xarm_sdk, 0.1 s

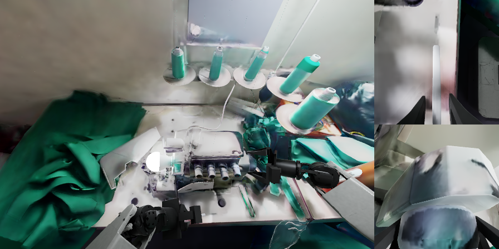R 612 -146 85, 35 81 -47, 80 0 60, 74. L 441 94 14, 4 -58 -81, -100 -8 1, 25. Camera 426 116 619, 56 -5 -83, -2 -100 4
right.set_servo_cartesian([612.3, -145.9, 85.1, 128.3, -40.6, 129.7])
right.set_gripper_position(698)
left.set_servo_cartesian([441.3, 94.3, 14.2, 179.1, -35.5, -84.7])
left.set_gripper_position(240)

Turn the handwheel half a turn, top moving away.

right.set_servo_cartesian([614.5, -146.6, 87.5, 150.5, -50.5, 113.7])
right.set_gripper_position(653)
left.set_servo_cartesian([443.3, 94.4, 12.2, 179.9, -35.4, -85.2])
left.set_gripper_position(261)
